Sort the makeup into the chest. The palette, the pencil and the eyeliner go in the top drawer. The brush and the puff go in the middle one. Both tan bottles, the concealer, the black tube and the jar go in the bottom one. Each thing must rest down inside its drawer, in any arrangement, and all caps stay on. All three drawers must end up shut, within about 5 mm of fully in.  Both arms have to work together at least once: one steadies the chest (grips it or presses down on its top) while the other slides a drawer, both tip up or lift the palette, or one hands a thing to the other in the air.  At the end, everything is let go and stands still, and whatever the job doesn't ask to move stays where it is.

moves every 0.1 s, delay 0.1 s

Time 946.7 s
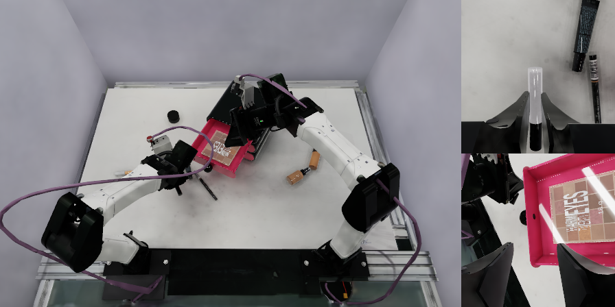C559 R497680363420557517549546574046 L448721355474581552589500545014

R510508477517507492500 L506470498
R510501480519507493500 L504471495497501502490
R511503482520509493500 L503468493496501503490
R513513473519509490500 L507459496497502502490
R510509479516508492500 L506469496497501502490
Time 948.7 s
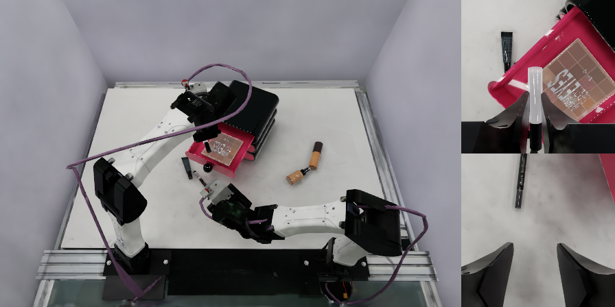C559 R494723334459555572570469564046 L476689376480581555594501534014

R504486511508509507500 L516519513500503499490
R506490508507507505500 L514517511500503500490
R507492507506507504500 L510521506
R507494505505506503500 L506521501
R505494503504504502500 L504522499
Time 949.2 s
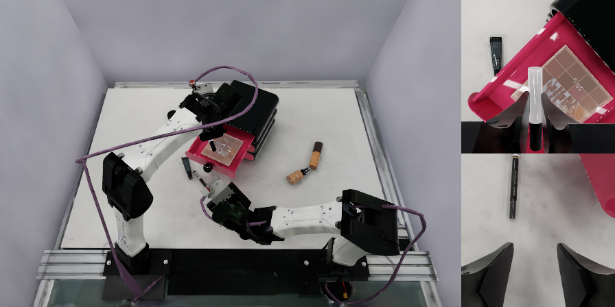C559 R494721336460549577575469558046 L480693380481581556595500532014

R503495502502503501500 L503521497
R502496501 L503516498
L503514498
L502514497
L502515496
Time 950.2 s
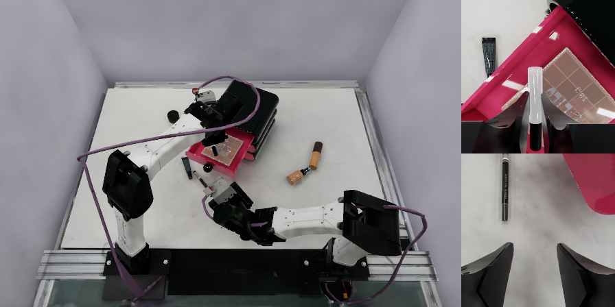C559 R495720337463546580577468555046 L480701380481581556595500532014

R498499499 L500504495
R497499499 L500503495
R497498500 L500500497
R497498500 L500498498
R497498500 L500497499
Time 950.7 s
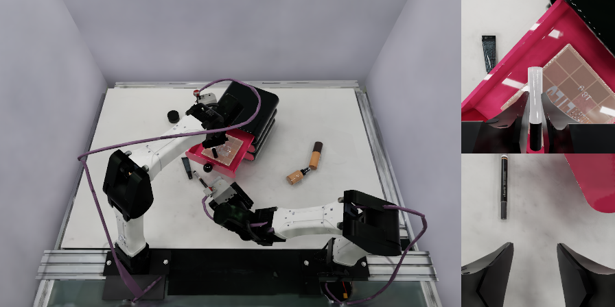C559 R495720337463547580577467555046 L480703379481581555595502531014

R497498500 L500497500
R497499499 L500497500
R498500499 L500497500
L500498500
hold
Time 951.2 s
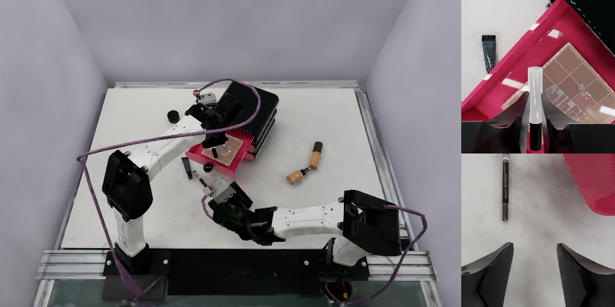C559 R495719337463547580577468555046 L481703379481581555595502530014

hold
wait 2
L500500500500500500514
R500500500 L500500500500500500513
L500495500500500500512
L500491500
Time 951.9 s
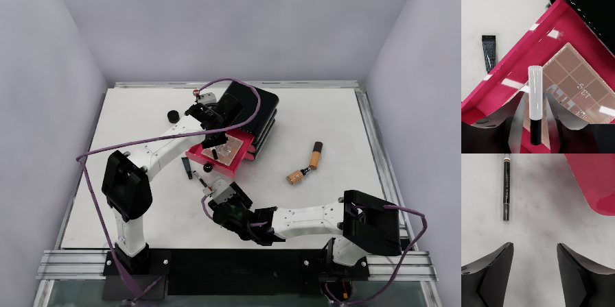C559 R495719337462547580577468555046 L480702379481581555595501530025

L499478500
L498464501
L488459505501500500500
L475465508501499501500
L460484508500499503510
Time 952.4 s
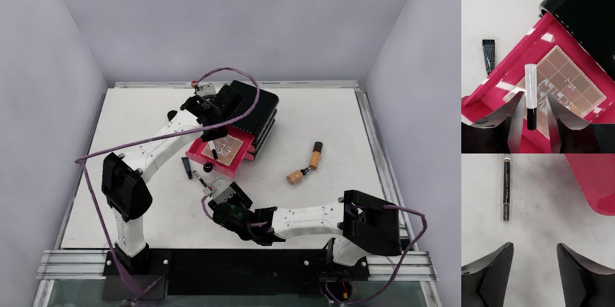C559 R495719337462547580577468555046 L481693380484580558596498529026

L450492512502499503510
L449495514504499502508
R497501502 L454504516505500502507
R494503504 L460510521506501502506
R491503505 L464516522506501502500
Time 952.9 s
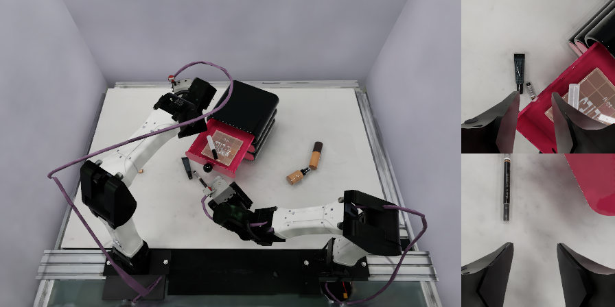C559 R495719337462547580577468555046 L463690383480578559595500532039

R482506510 L466521523506501502506
R476509514 L468522523508501501506
R472510516 L471521523508501501500
R480508515 L479514520508501500500
R482507514 L484509521508501500505
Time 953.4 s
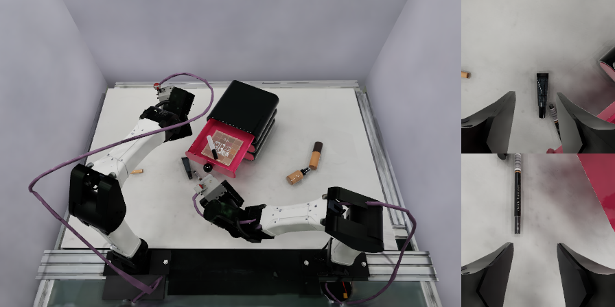C559 R487722339462547579577469556046 L449701387477575561595503532047

R483505513 L486508519508501500505
R482506514 L485508516506500500500
R484507513 L485508514505500500500
R488506511 L487506513505500500500
R490505510 L489505511504500500500
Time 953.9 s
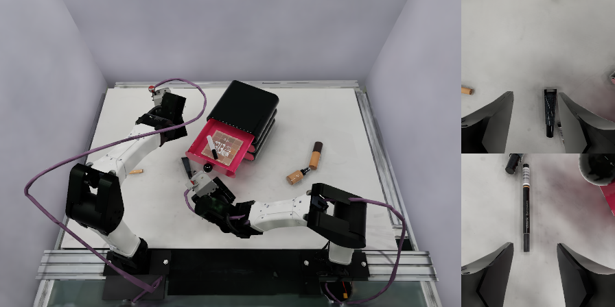C559 R481724343462547579578470556046 L444706391476572565595502532051

R491504509 L490504510504500499500
R492505509 L491503510504500499500
R492505509 L490504509504499499500
R493506509 L491505508503499500500
R495505508 L493502508
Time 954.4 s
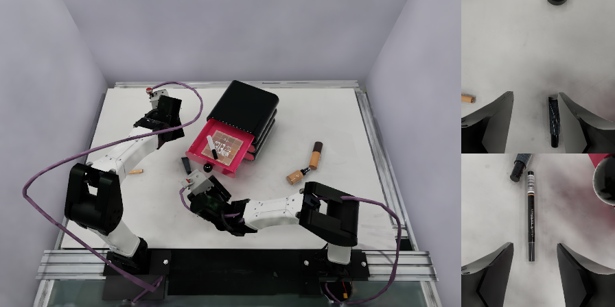C559 R478724344461547579577470556046 L442708392476570567595502532051

R497504507 L494500507
R499503506 L495500506
R499503506 L495501505
R499503506 L495501505
R499503506 L495501504
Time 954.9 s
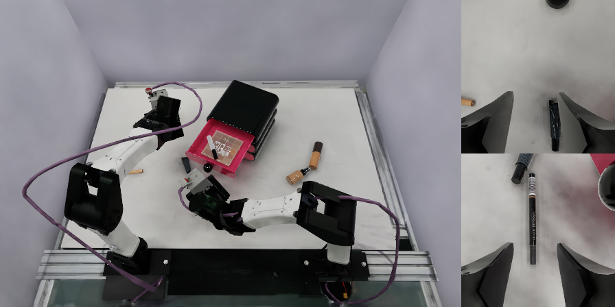C559 R477725345461547579577470556046 L441708393476569568595502531051

R499503505 L496501504
R500502502 L498502502
L500503501
L500503500
L500503500
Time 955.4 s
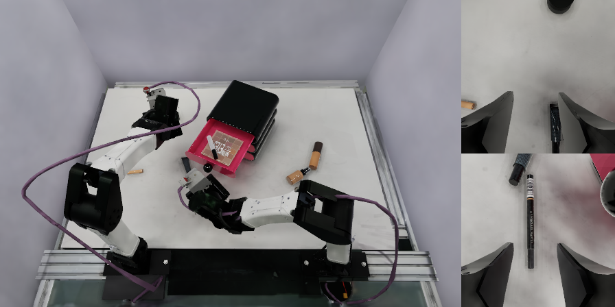C559 R477725346462547580577468556046 L440708394476568569595501532051

L500503500
L500502500
L500502500
L500502500
L500502500
L500502500
L500502500
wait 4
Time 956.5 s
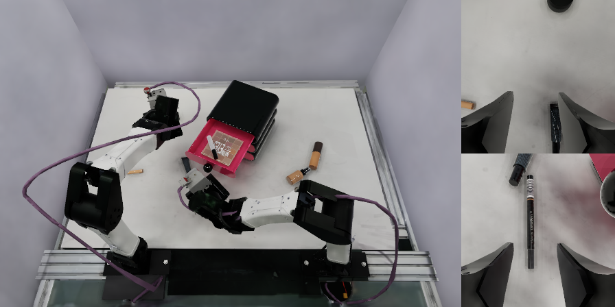C559 R477725346462547580577468556046 L440709394476569568595501532051

hold
R498508504
R496516508500499500500
R493525513
R491532519
R492528518
R490520515
R490511510501498503500
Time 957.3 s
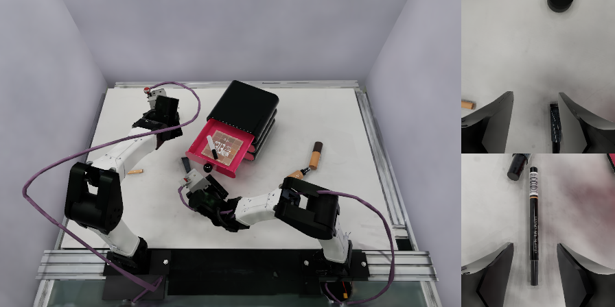C559 R476736351463549579576467556046 L440709394476569568595501532051

R491507507502498503500
R496510505
R499512504
R501512502
R503511501
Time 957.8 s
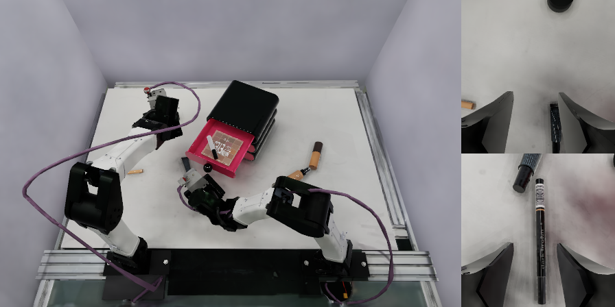C559 R473737353460545580577470556046 L440709394476569568595501532051

R505511501499500497460
R505511500498500497460
R505511500498500497466
R505512498497499497495
R505514497497498496500
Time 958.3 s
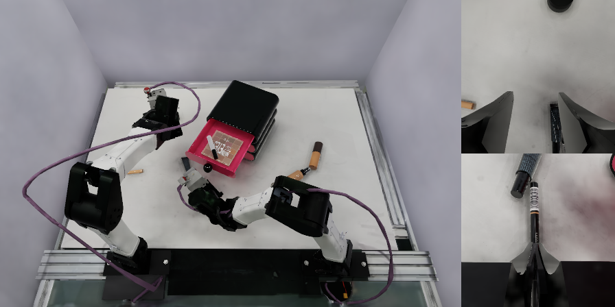C559 R472737354460543581578470555000 L440709394476569568595501532051

R505513497497499496500
R507506496498499496500
R508499493498499496500
R511489488498499496500
R514478482498499496500
R516473479498500496500
R515466481
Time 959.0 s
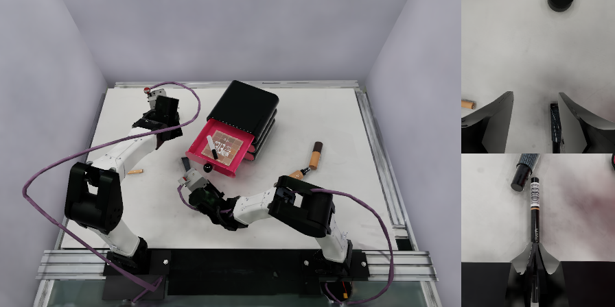C559 R474736352461547579576468557000 L440709394476569568595501532051

R507467487501501503500
R504473493502502504500
R503479498503503504500
R502482499503503504500
R500480499504502505500
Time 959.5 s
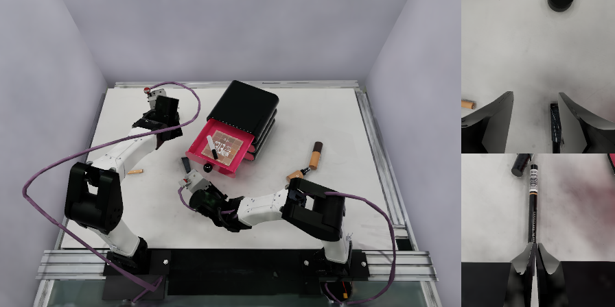C559 R477733348462551577574467559000 L440709394476569568595501532051

R499479500504502506500
R499480500504502506500
R498481502504503506500
R498487503503502504500
R499494503502502502500
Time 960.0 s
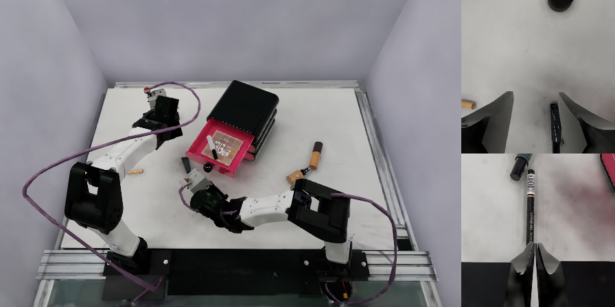C559 R477729347461548578575468557000 L440709394476569568595501532051

hold
hold
hold
R499502500
R499502499
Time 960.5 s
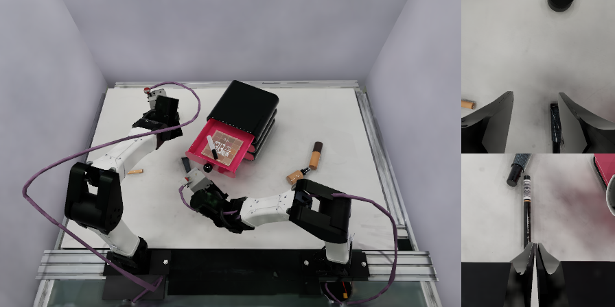C559 R477727348461546580577468556000 L440709394476569568595501532051

R499502499
R499502499
R499502500
R499502500
R499502500
R500503499499499501514
R500505499499499502507
R501509497498499505516
R503513496497499507508
R503517495497499508522
R501517496496498510513
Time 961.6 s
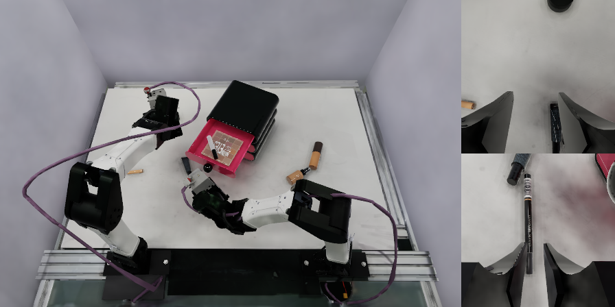C559 R478729347460545580578471555018 L440708394476569568595501532051

R496518502497498509511
R493522506497498507500
R492523507498498504500
R496523508498498502500
R497518506
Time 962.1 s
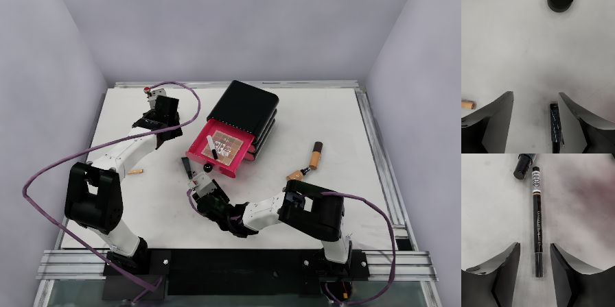C559 R477735347456543579580478556031 L440708394476569568595501532051

R498515504
R499515503
R500515502
R502513502
R503511502
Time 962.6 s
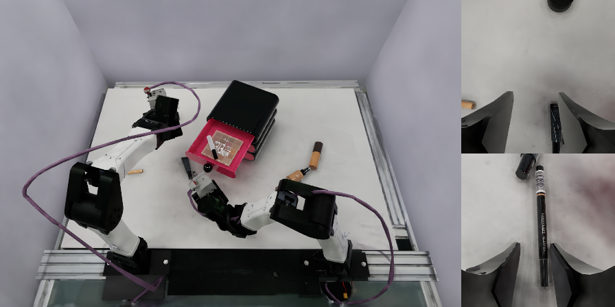C559 R475738348454542579580481557031 L440708394476569568595501532051

R504511501498498498500
R504511501498498497500
R504511501498498497469
R505511500498499497469
R505510499499499497480
